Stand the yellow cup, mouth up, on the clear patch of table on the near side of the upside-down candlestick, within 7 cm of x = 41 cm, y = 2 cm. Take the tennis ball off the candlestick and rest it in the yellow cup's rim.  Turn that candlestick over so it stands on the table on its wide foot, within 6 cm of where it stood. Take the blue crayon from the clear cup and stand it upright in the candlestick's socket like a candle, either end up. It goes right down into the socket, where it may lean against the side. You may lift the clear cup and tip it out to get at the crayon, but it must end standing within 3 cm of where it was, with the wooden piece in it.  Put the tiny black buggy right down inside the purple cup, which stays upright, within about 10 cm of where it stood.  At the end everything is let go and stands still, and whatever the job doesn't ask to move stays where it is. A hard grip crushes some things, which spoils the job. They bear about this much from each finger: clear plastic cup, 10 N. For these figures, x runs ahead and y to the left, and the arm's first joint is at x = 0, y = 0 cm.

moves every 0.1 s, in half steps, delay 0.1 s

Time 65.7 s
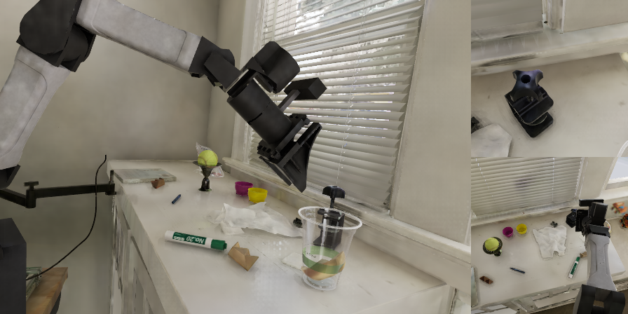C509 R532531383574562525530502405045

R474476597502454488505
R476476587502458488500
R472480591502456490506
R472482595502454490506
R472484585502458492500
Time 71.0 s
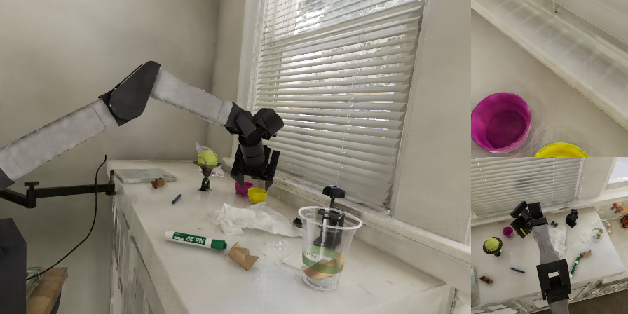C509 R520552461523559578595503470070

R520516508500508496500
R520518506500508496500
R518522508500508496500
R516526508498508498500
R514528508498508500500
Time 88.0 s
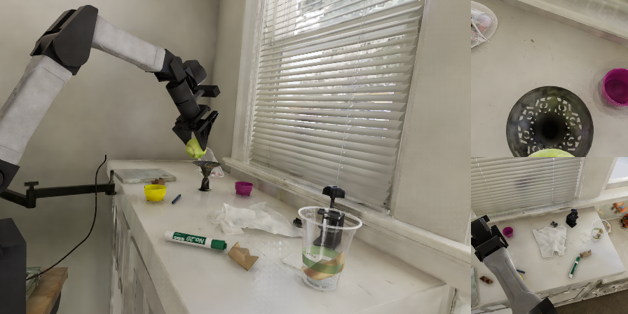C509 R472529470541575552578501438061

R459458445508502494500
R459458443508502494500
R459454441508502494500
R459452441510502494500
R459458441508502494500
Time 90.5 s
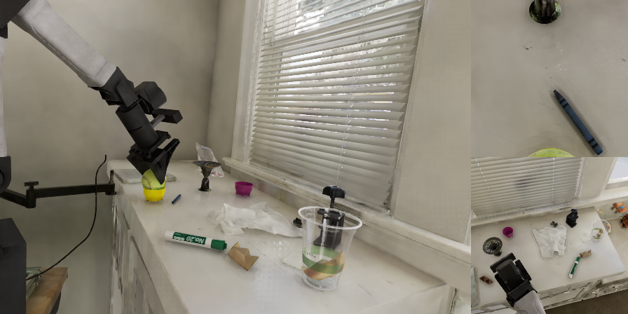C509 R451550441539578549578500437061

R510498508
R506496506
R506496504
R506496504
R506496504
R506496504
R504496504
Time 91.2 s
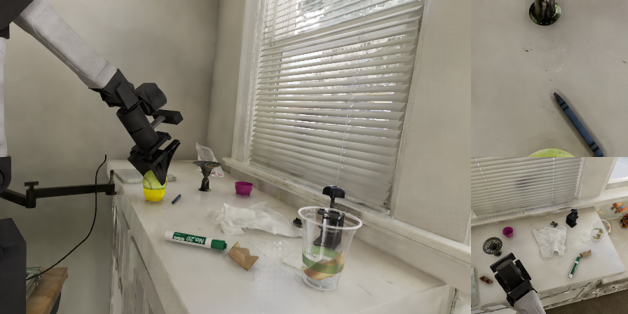C509 R451550442540577550578500437061

R504496502
R504496502
hold
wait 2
R502498502502500500514
R502498502502500500513
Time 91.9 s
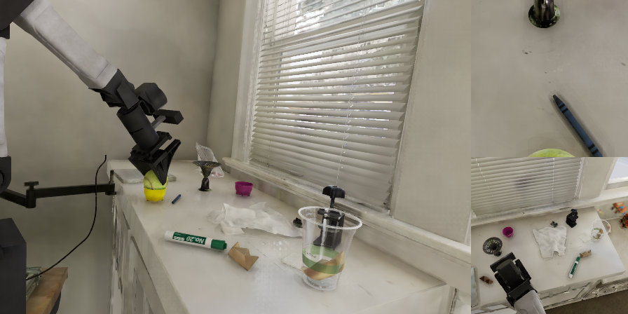C509 R452550442540577550577500437065

R500498500500500500508
hold
R488486490
R481472480
R473450469502502502500
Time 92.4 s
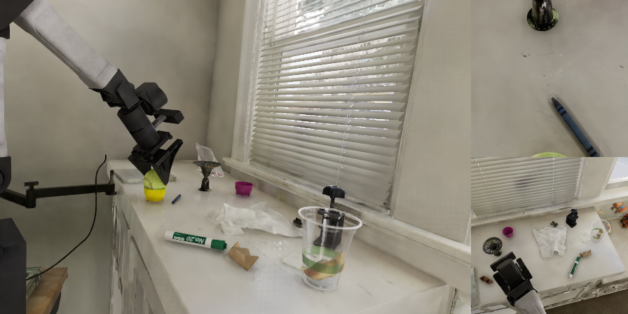C509 R452549442541576550577500437074

R465432461504504504500
R473430467510512508500
R481440478516518514500
R496454496523524523495
R506454514531528527495
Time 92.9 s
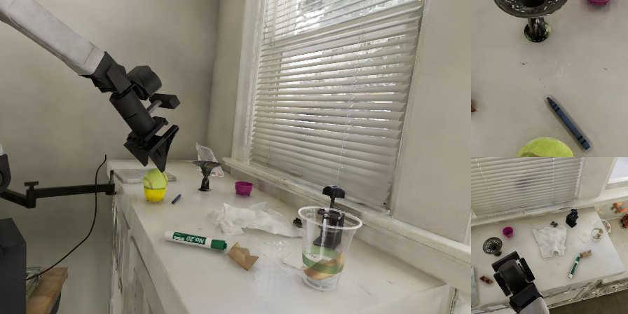C509 R451540438544573552572506431071

R511452528539530529495
R515454538543530529495
R517460544545528531495
R523464551549528529496
R527462553551528529495
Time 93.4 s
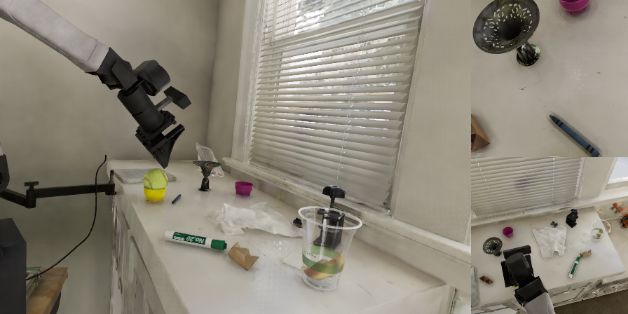C509 R455536441544569557556529422061

R529460555551528529495
R529464555551526531495
R529466555551524531495
R529468555553522531495
R529468553553522531500
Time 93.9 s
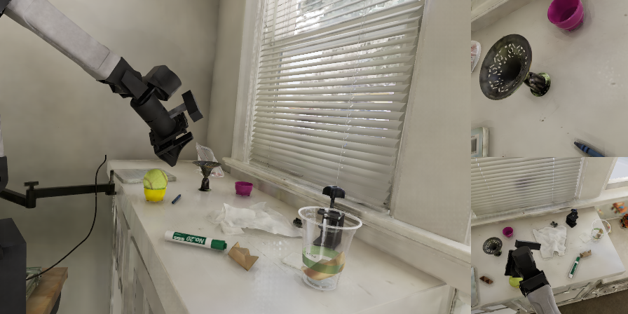C509 R462534449544560566531559426050

R527476551551520533495
R525484549551518537495
R523494547549518539495
R519498540547516539495
R509496530535510531495
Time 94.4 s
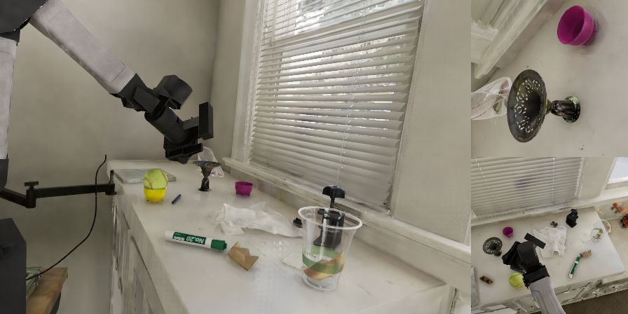C509 R468532457544550574510580440041

R505496526531508527495
R503496524529506523500
R503500522527506523500
R502508516523504523500
R502508514519504522500
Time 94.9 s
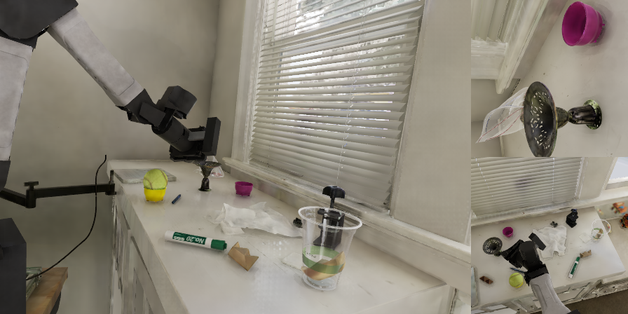C509 R472533462543543579493589456033

R502506514519502520500
R502506514519502520500
R498504510516502516500
R496502506510500512500
R492500504506498508500
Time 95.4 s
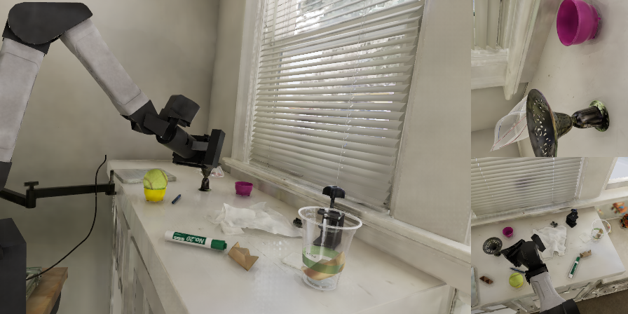C509 R474534463543539581485592464033

R490502502504498506500
R492504502504498506500
R490504502504498506500
R492506500502498506500
R492508500
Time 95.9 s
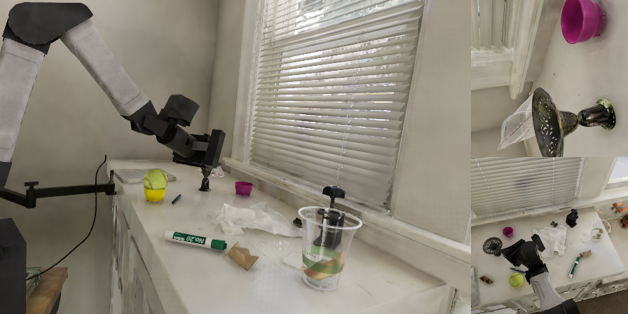C509 R473533464542538583483592466033

R496508500
R498506498
R498504498
hold
hold
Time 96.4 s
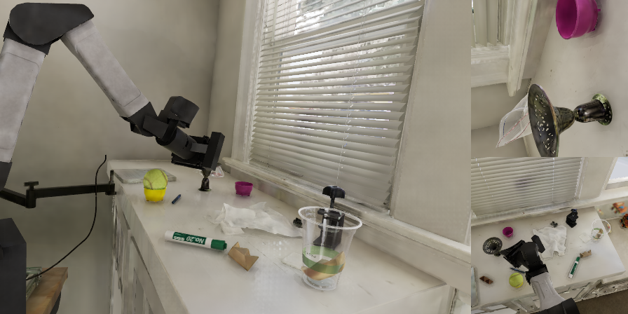C509 R473534464541539583482592466033

hold
R504504510
R505508520
R513514534
R521508545
R523490543504500494500
R525474545506500490500
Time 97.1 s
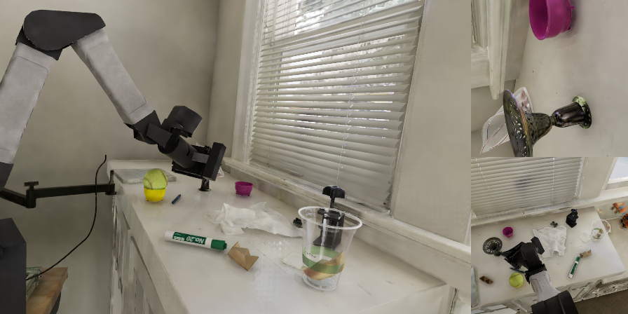C509 R473541465538543582478590463033

R527470543506502488500
R527474543506504488500
R521476535506504488500
R519480530504504490500
R523478531504504490500
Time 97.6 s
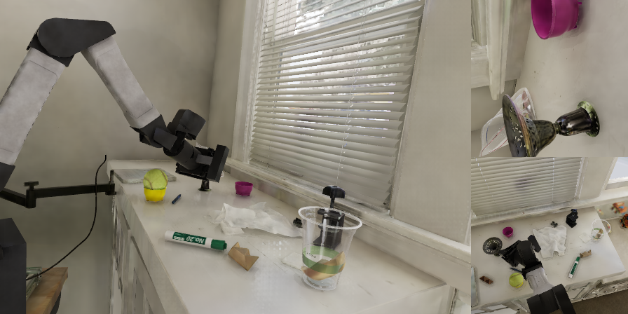C509 R475542470537542583478590463033

R525478533504504490500
R523476531504504488500
R521478531504504488500
R521480531504504490500
R519478528504504490500
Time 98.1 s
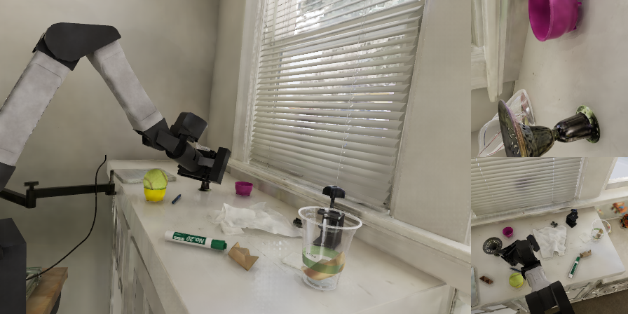C509 R476544472537542583479591463033

R517476524504504490500
R515474520504504490500
R515474520504504490500
R515474520504504490500
R515474520504504490500
R514476518504504492500
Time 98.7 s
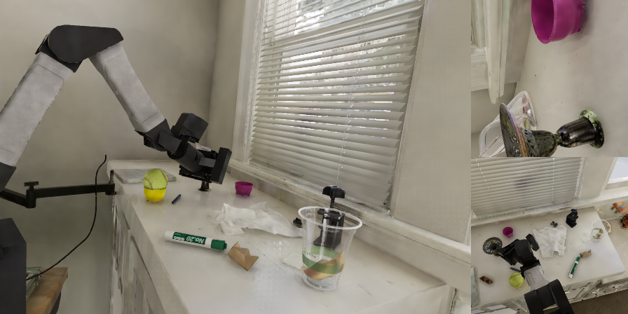C509 R477543473538541583480591464033

R510482510502502494500
R506492504
hold
hold
hold
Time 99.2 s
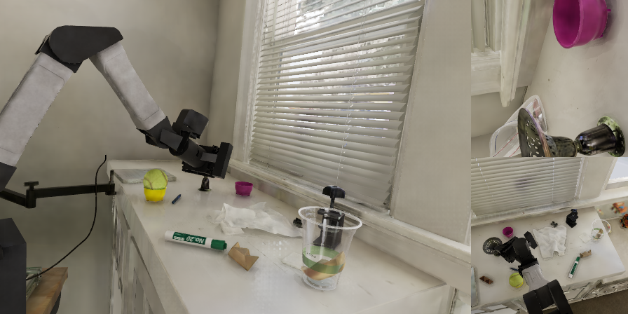C509 R478540475540539583482592466033

hold
hold
hold
R498504498
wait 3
R500504498500500500467
R500504498500500500467
R500504498500500500480
hold
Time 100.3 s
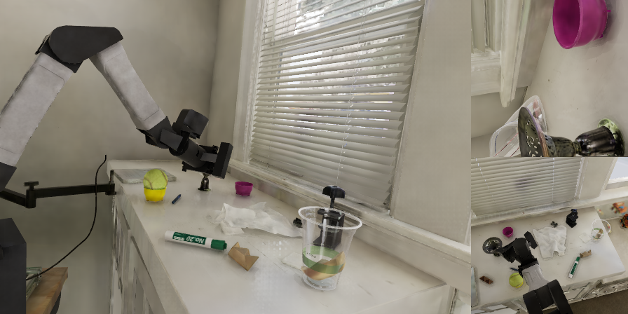C509 R478540475541539583482592466001

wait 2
R500486500502500498499
R502470500504500496499
R510452510506496494499
R515434520508490494499
R521428533508484494499
R519432542508478496499
R507460528495472478499
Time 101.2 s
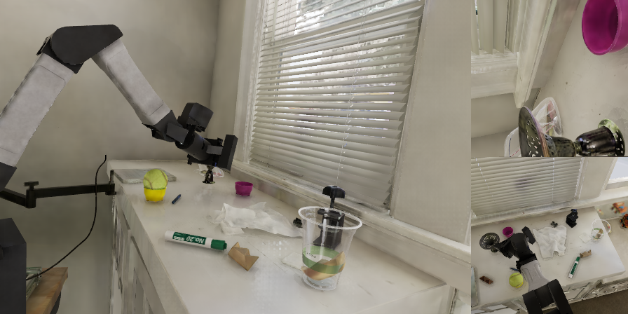C509 R483532480539534586488594469001

R494488510481468460499
R486502498466462427499
R486500496457454399499
R490490498451448379499
R494478500451446367499
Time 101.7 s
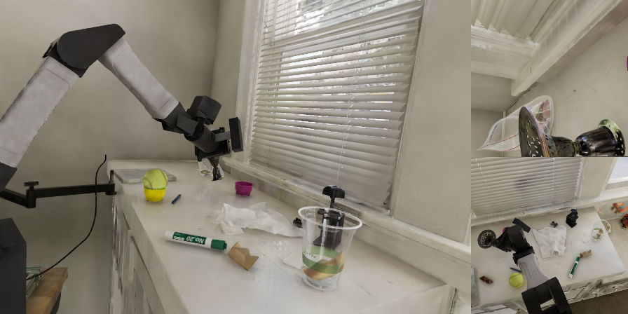C509 R483535480535536586532582452001

R490470504451444361499
R492460504452444357499
R498448500452446355499
R504436494454448351499
R506434492456448351499
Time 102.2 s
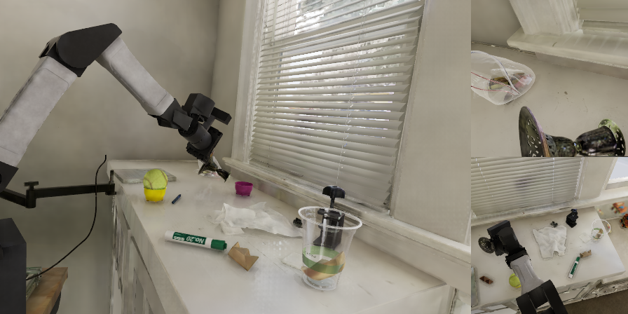C509 R481539482531538587591514461001

R504442488454448351499
R504452490454448351499
R506450492456448349499
R508440496458448347499
R510424500462446345499
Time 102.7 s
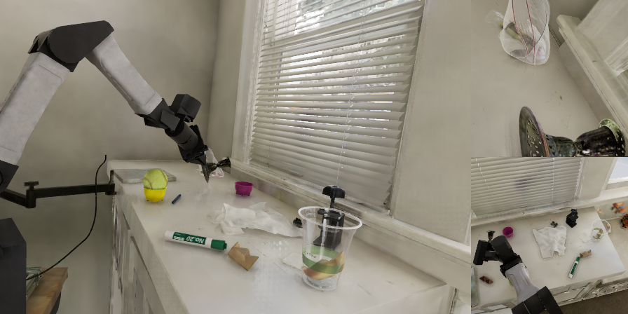C509 R481544479529543586577437506001

R510412506470450357499
R510404508477456371499
R509416520492466408499
R507434530504474438499
R511462534511478462499
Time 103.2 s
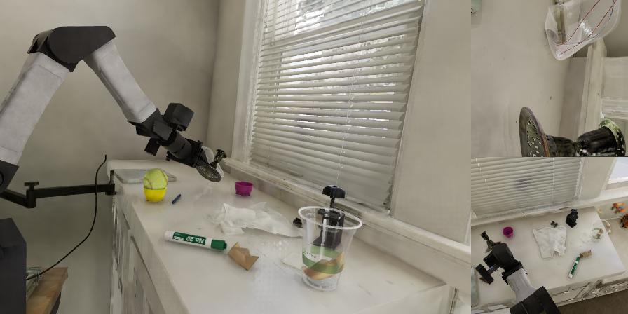C509 R483541479530542586526410535001

R517492536513480474499
R513498532512482484499
R509490532512484486499
R511470528516486486499
R513472526516488486499
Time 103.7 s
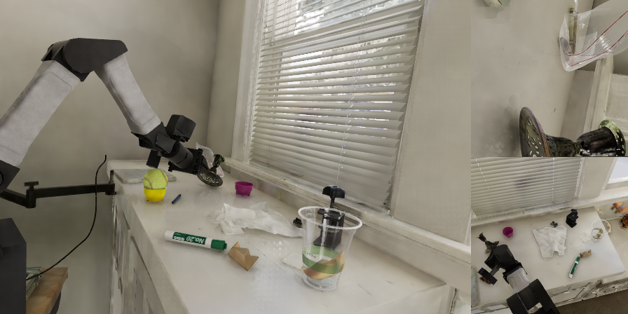C509 R484548483526540588516408537001

R511474522514490488499
R510478516512492490499
R508482512510492492499
R506488510510492494499
R506492510508494494499
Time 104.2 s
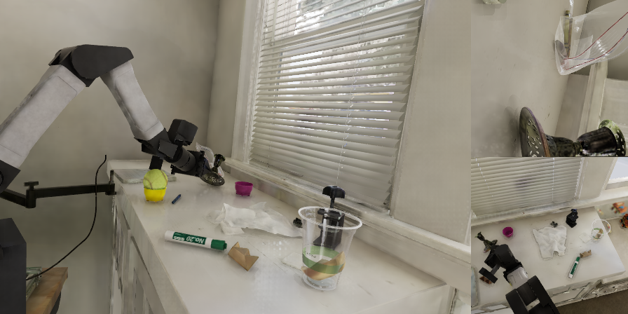C509 R485548486525536590512407534001

R504498508506494496499
R504502506506496496499
R502500504504496498499
hold
hold
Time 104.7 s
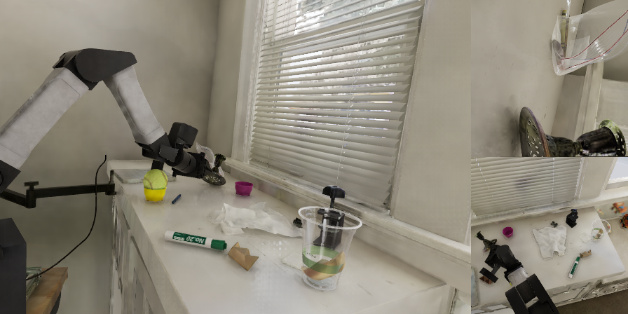C509 R486549487525533591509406532001

hold
R498504498496496502514
R496508492492496504507
R496518486480496505511
R495526480472498509500
R490528482462498511511
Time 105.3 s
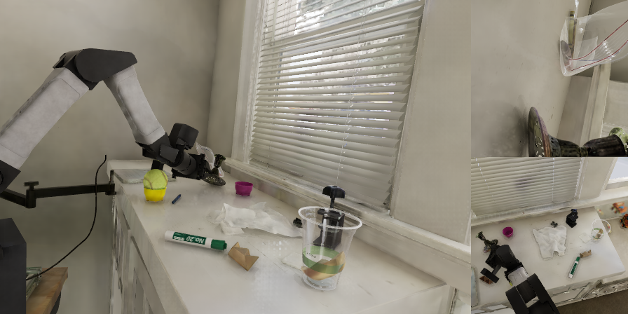C509 R486553485523539589511408538014

R488522482458498511500
R492516484458500509507
R495514480458502509500
R495512478462502507505
R493514480464502505500
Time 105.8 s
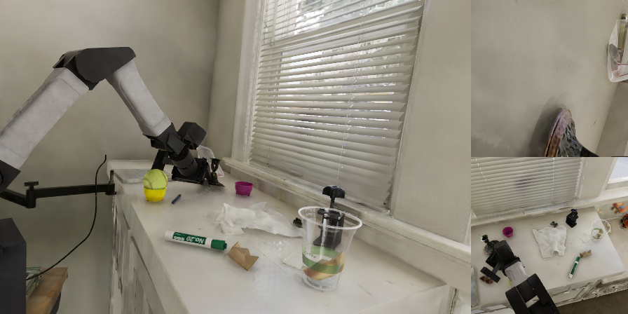C509 R486558483519559579517419557021

R490512484474502503500
R488510488480502501500
R488506482486502502500
R491500474490502500500
R491484468494502500500
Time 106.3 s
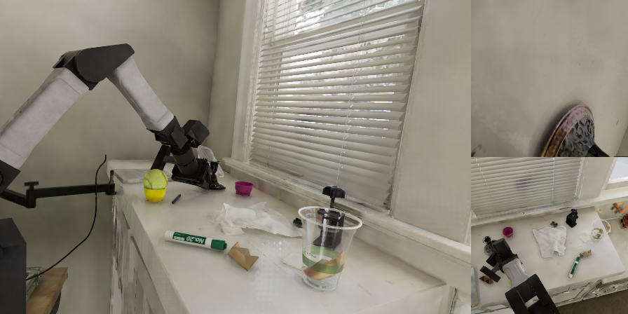C509 R486560481518566573518425564023

R487472460
R481450456
R483428452
R495412448500508504500
R501410444502512508500
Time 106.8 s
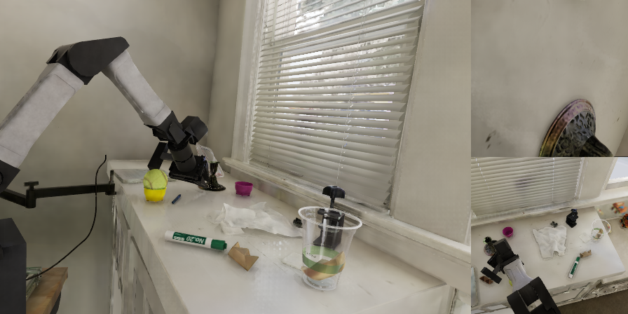C509 R484556477518567572519426565023

R510436434504522516500
R514460428503530526500
R520474424507536534500
R520480422509540536500
R522474425513542536505
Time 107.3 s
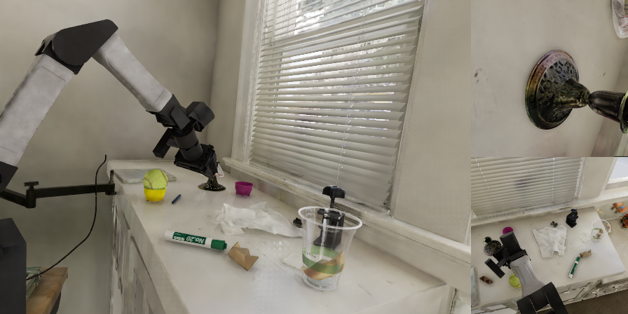C509 R491549465524568570537427558023

R522468427517542536505
R522462431519542536500
R522462431519542534500
R524460433521542535500
R526454437523542533500
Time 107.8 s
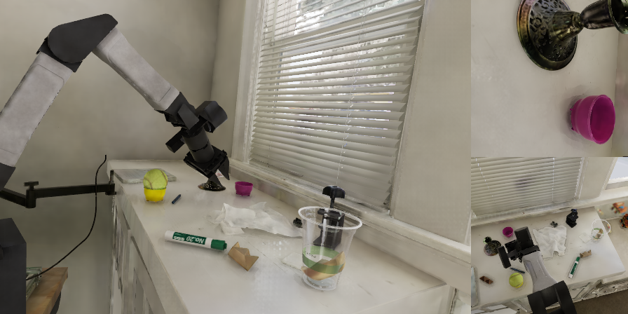C509 R498550453529568568562433541027

R528448439523542531500
R529446441525544531500
R527448441525542531505
R525452441525542531505
R525458441525542531505
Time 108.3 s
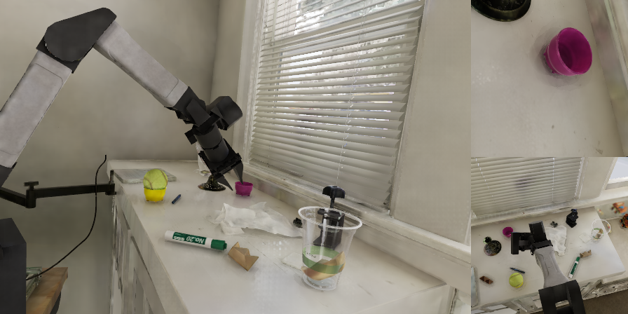C509 R508547439537566566582444510032

R525464441525542533500
R525468441525542533500
R523476441525540535500
R523488441525540537500
R521500441525540539500
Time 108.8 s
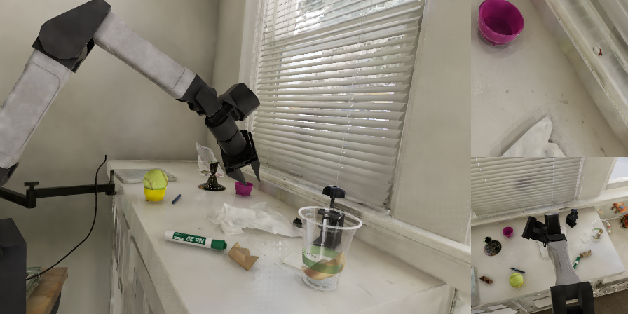C509 R516541428545562564587454483033

R519506440525540541505
R517506440527540541505
R517500442527540539500
R517498446527536537500
R507498464521528531500
